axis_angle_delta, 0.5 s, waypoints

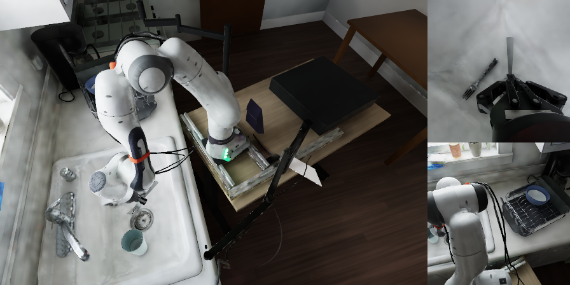R 442 33 -109, -21 -8 -97, -56 83 6, 10. Camera 336 534 922, -28 -49 -82, -87 49 0

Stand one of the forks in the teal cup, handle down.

position: 2.6 6.2 11.4; rotation: 0.74 -0.45 0.50 36.9; gripper: 0.0
